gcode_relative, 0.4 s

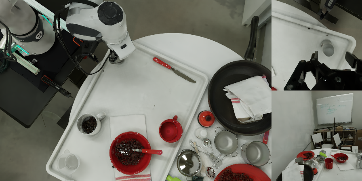R 303 138 104, -1 1 -100, -42 91 1, 68. Camera 561 -108 1120, -10 15 -98, 82 57 0

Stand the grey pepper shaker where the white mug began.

G91 G1 X0.1 Y-1.1 Z-16.9
